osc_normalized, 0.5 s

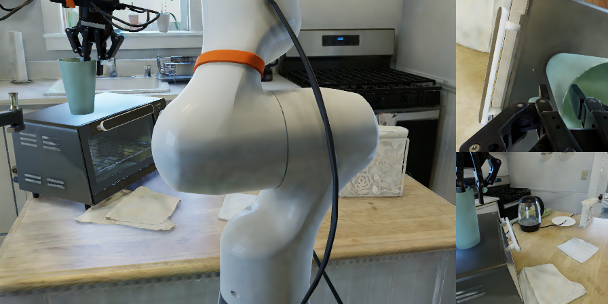R 573 421 314, 2 13 -99, 8 99 13, 27. Camera -501 -3 468, 95 9 -31, 10 -100 0

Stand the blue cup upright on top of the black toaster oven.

[-0.014, -0.038, 0.246, 0.000, 0.013, -0.001, -0.52]
